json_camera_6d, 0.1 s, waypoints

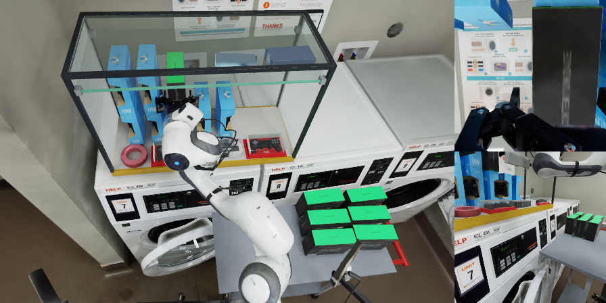R -178 -213 1021, -12 -71 69, -99 4 -12, 85. Camera 1028, 7 -58 -81
{"arm": {"position": [-0.178, -0.213, 1.021], "rotation": [-0.058, 0.702, 0.710, -0.992, 0.042, -0.123], "gripper": 0.085}}

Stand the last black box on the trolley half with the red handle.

{"arm": {"position": [-0.182, -0.229, 1.027], "rotation": [-0.056, 0.686, 0.725, -0.990, 0.055, -0.128], "gripper": 0.085}}
